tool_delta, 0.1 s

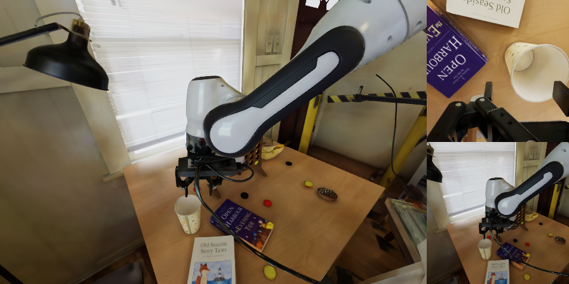R -68 381 377, -14 99 -2, -98 -14 -16, 71. Camera 532, -3 47 88, 100 5 0

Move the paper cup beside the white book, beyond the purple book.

R503499476500501500516
